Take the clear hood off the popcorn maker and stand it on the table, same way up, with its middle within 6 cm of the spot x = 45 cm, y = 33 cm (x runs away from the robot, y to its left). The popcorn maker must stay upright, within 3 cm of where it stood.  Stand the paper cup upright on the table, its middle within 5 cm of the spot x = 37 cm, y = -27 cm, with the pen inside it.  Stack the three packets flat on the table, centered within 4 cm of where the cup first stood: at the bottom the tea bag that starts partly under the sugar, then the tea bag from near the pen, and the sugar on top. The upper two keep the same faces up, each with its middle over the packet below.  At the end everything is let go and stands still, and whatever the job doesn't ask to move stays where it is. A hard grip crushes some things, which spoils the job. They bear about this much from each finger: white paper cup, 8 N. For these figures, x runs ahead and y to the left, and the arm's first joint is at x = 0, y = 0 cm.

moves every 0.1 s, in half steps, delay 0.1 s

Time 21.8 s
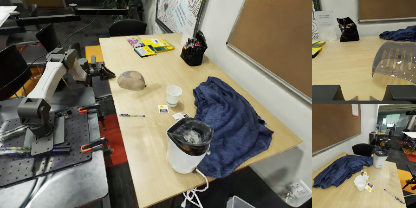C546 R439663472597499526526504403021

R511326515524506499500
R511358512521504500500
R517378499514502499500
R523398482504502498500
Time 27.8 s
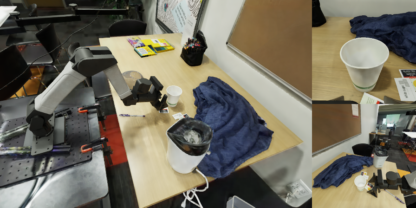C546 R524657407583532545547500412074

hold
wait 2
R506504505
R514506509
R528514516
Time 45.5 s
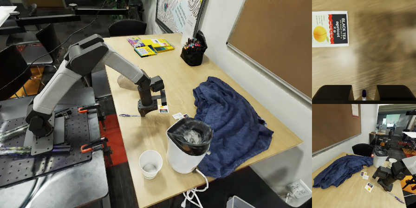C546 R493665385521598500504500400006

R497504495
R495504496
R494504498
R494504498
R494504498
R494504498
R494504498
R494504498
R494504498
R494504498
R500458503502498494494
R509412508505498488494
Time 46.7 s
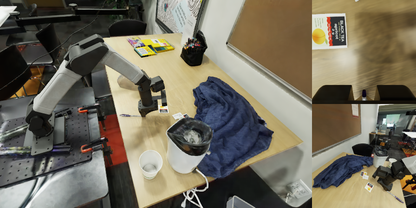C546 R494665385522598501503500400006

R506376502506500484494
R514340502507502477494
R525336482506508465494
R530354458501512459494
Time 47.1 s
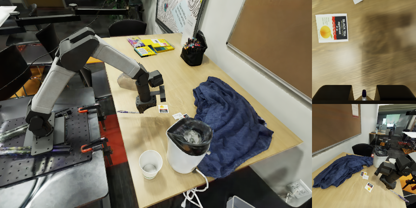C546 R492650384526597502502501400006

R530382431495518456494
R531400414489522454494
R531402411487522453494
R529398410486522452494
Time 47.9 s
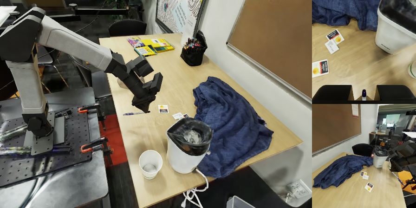C546 R501627359564575485479499402006

R520398405482522453494
R518400405482522456494
R515400405482522456494
R513400407481522458494
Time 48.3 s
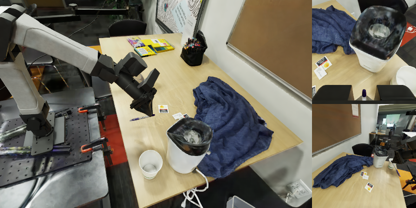C546 R506615343579554471465501406006

R512404405481520460494
R512408405481520460494
R509436406480518470494
R509462408480516478494
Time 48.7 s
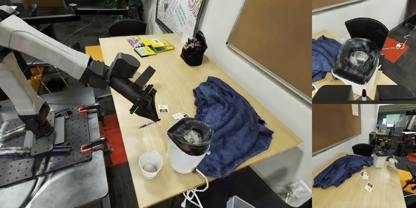C546 R510607330584536460456503410006

R505480429482512487494
R508486428482510490494
R511492425483508489494
R508492428485508490494
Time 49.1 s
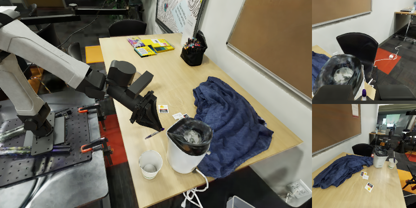C546 R512604317584523451449503414006

R507508436485504493494
R511522441486502491494
R505552457488500495494
R499576473490498502494
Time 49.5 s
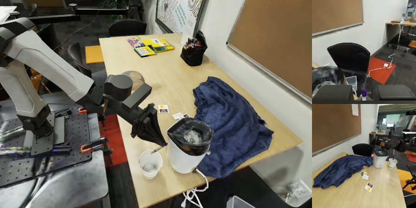C546 R514607305583513445444504417006

R498558493492496506494
R497554503495496506494
R500542506496496499494
R500548506
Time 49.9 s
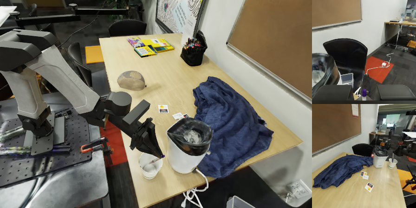C546 R513619304583512445445502417006

R498540506496496505494
R500528506496498505494
R503514505
R506514505
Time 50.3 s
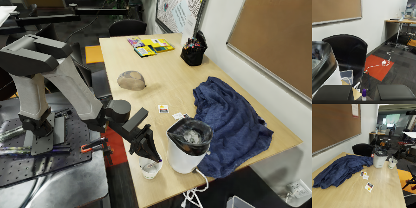C546 R512627304583514445445501417006

R502518507
R502514507
R505508507
R506506508
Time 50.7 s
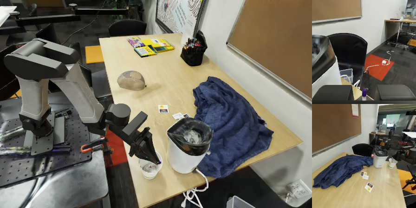C546 R511631304583514445445501417006

R506506508
R506506508
R506500508496496499519
R506496508496496499519
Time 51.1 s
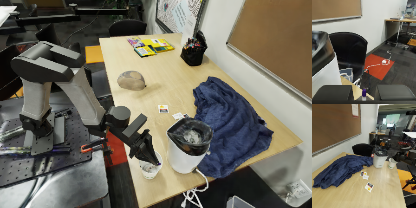C546 R511634304583514445445501417008

R506490508496496499516
R508488506
R508488506
R508488506
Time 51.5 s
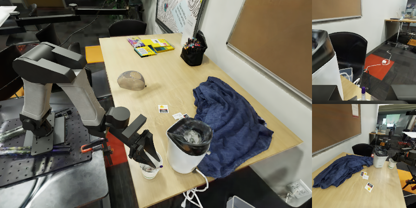C546 R511634304583514445445501417025

R508488506
R507488504
R506488502
R506490502
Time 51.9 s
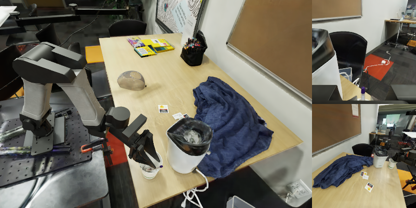C546 R511634304583514445445499416025

R507490504
R507490504
R506490502
R506490502
R506490500
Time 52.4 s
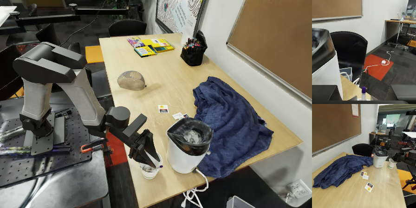C546 R511634305583514446445499416025

R506490500
R506490500
R506490500
R506490500
R503492500
R503494500
R500496500
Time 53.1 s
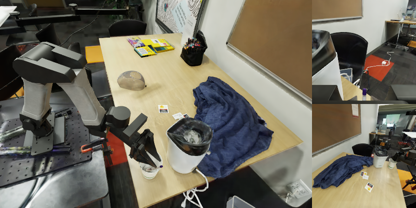C546 R512633304583513446445499416025

hold
hold
hold
hold
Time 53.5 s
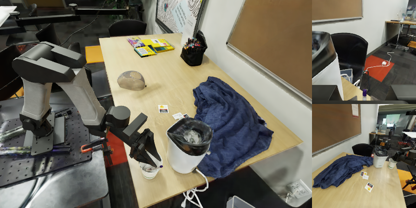C546 R512633304583513446445500416025

hold
R497464503501500493500
R498428506499500486500
R476426519499500486500
R449452533501500493500
R424506546502500507500
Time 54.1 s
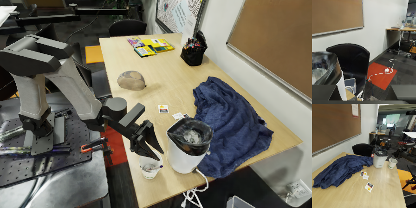C546 R510617309586503448448505415025

R413536550502502513500
R427542537504504514500
R438540542504500514540
R446536551504494514540
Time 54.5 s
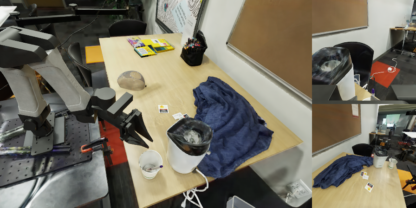C546 R503619317587506451451503413039

R457538542504496514535
R471542546503490518513
R483546554502486520500
R486540551501486517500
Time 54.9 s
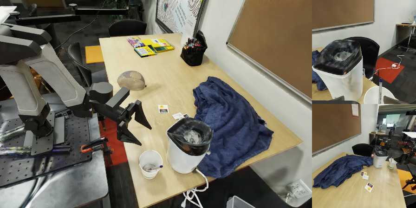C546 R500622327590513458458501409073

R493536557503480515500
R503534565503476518500
R507526560504478514500
R513526566504476514500
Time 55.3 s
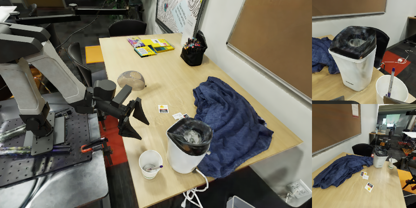C546 R499628337592523469469497405073

R514538567504476517500
R511550567503474521500
R515550575503472521500
R515550581503470524500
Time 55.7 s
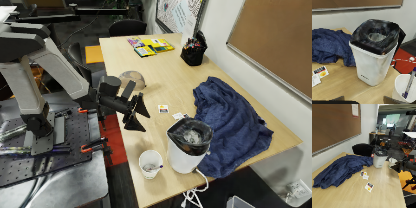C546 R501631349593532484484496401073

R513540568503474518500
R520538569504474517500
R526544572503472518500
R519546558501478517500
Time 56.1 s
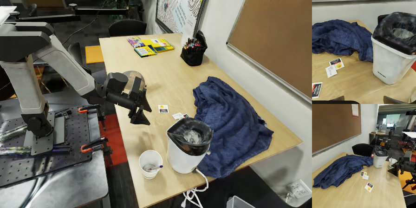C546 R505633358593538496496497400073

R528548557501476517500
R536552557500474518500
R531550547499478517500
R536552544497478516500
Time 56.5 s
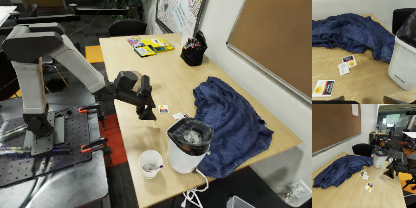C546 R511636367590543507508500400073

R545556543496476517500
R542556538496480515500
R545558530496480515500
R555562525494480516500
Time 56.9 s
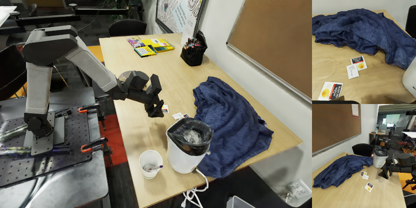C546 R519639374587547516518500402073

R556562521494482513500
R560564516494482513500
R564568507493484515500
R566568503493484515500
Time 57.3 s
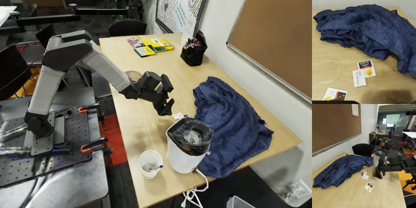C546 R530643380582552524528500404073

R566570503494484513500
R564570505494484513500
R559572505494484513500
R538564498494488510500
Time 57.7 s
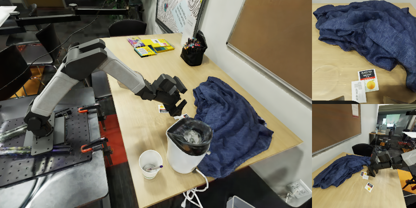C546 R542647383577556529535500406073

R531562495494490510500
R528562492494492510500
R529564490495494509500
R522566487494494510500
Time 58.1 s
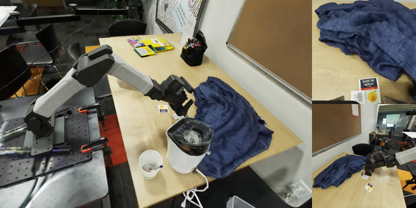C546 R548648386575557533540500408073

R514568486495496512500
R513566485495496512500
R511564483495498509500
R511564483495498509500
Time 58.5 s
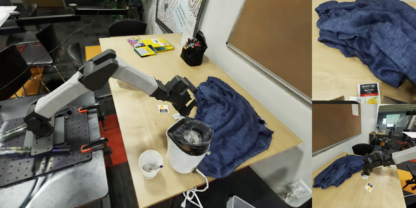C546 R551650387573558535543500410073

R510564482495498509500
R507566482497498510500
R501564480495500509500
R497562479495500509500
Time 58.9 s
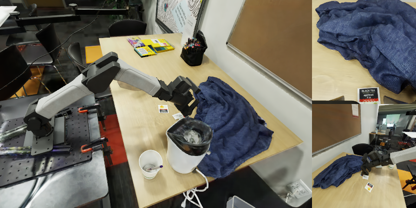C546 R554651388573558536544500410073

R495562478495502509500
R495562478495502509500
R492562478497502510500
R492564478495502512500
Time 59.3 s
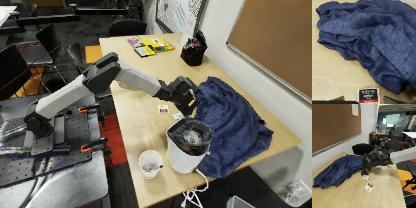C546 R554651387573559536544500410073

R491558479497502510500
R494538485498500506500
R500512494
R502494501
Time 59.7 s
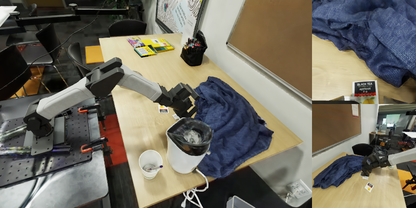C546 R553659384570563534543501410073

R502492504
R502492504
R502492504
R502492504
R500494503
R500494503
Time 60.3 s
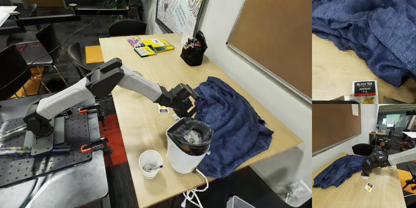C546 R553659384570562535544501410073

R500496503
R499496502
R499496502
R499496502
R499496502
R499496502
R499496502
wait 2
R511504512
R519510521
R529514525498498499500
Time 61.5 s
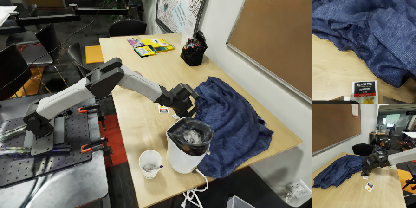C546 R554657385570562535544500410073

R520530520
R504554514498500506500
R495566509496500507500
R495564506496500507500
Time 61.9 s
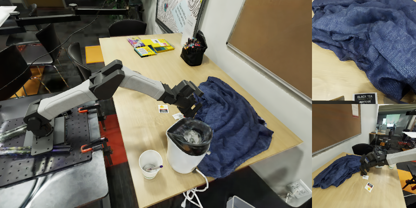C546 R558657387571560536545500411073

R496556502498502506500
R500548500
R500544497
R500544497
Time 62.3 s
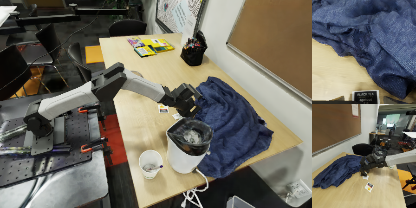C546 R557661387570562535545500411073

R500540497
R498540496
R498540496
R497540497
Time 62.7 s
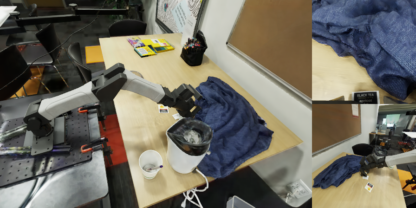C546 R557661387571561536545500411073

R498538499
R497532497
R500518497
R501506498
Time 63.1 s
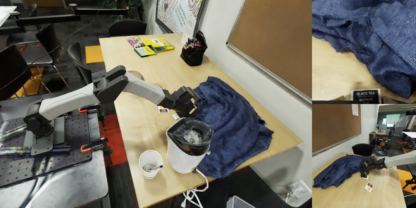C546 R557665387570562535545500411073

R500508497
R498506499
R498506499
R498506499
R498506499
R498506499499500502495
R498506499499500502495
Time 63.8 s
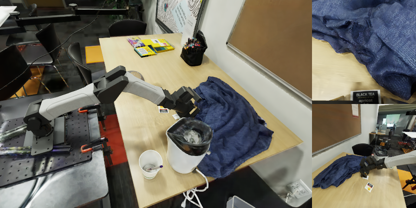C546 R558665387570562535544500410071

R497506500500500503495
R496506499500500503495
R496504499500500503495
R496506499499500502495
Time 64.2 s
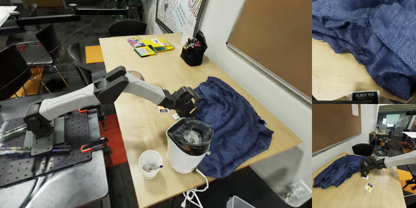C546 R558665387571562535544500410059

R496506499499500502495
R496504499499500502495
R496504499500500503495
R494504500500500503495
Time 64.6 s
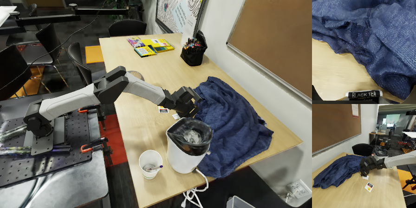C546 R558665387571562535544500410055

R496504499500500503495
R496504499499500502495
R508462496501500496508
R518418494502500491500
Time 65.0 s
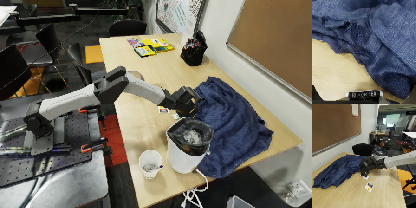C546 R558665387570562535544500410055

R523398485502500491500
R527378481502500488500
R535362477503500484500
R541364480505500478500
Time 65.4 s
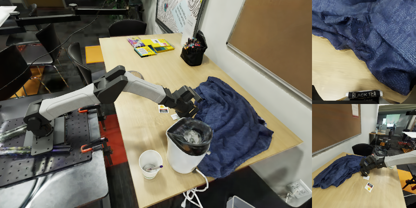C546 R555665385566568533544501410055

R547364487506498474500
R547350490506498474500
R545352496506496474500
R547354500508496472500
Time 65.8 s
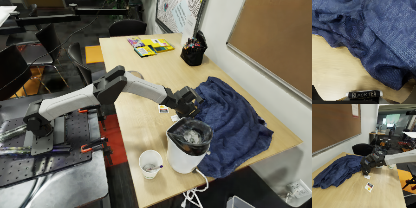C546 R556663383565569532543501410055

R545360499508496472500
R540380499507498477500
R538396498505498478500
R537404500505498478500
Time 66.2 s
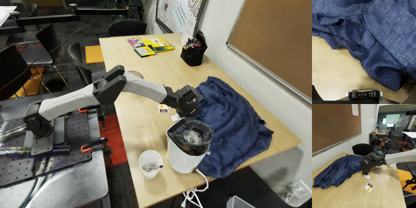C546 R556662383565568532543501410055

R535412498507498480500
R534420497505498481500
R531426497505498481500
R531432497504498483500
R527440496504498485500
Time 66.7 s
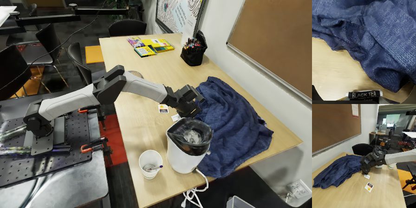C546 R557662383566567533543501410055

R525446495503498487500
R525446495503498487500
R525446495503498487500
R524446497503498487500
R525446495503498487500
R524448497503498487500
R521450500505498488500
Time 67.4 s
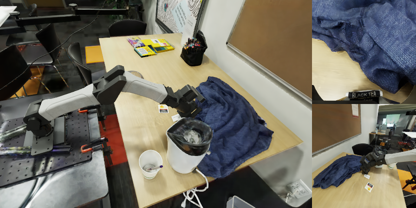C546 R558661382567566533544501410055

R516456503503498490500
R512462505504498493500
R509464505502498494500
R509466505502500494500
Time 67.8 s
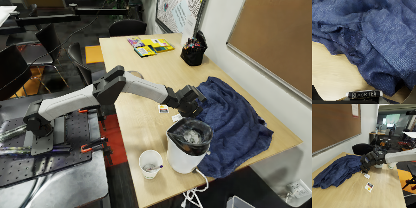C546 R559659382568565535545501410055

R507472504
R503484503
hold
R497508500
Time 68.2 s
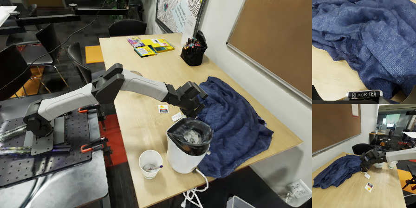C546 R560654383570562535545500411055

R496512499
R496512499
R496512499
R496512499
R496512499
R496512499
R496512499
R496512499
R496512499
R496512499
R496512499
R496512499
R500506500500500500500
R504502501500500497500
R513492503502500491500
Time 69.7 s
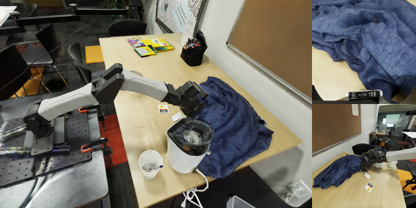C546 R561653383571561535545500411055

R520486507503500487500
R518450523504502483500
R510420537505502478500
R491432558504502485500
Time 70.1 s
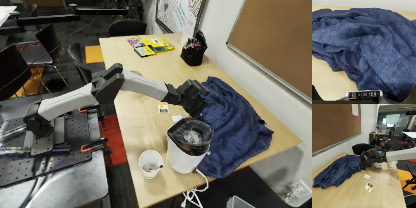C546 R565648384578552536543497410055

R474446580505502491500
R471462580505502494500
R463488581
R461504571503506503500
